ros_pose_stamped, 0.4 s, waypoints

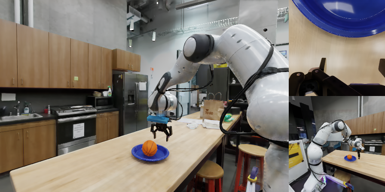R 557 -345 43, 0 0 -100, 99 12 0, 88. Camera 85 464 392, 61 -79 -6, -79 -61 3
pose: {position: {x: 0.5569, y: -0.3449, z: 0.0431}, orientation: {x: -0.664, y: -0.748, z: 0.002, w: 0.001}}
gripper: {position: 0.0884}

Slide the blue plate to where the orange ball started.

pose: {position: {x: 0.5541, y: -0.3306, z: 0.0211}, orientation: {x: -0.665, y: -0.747, z: 0.002, w: 0.002}}
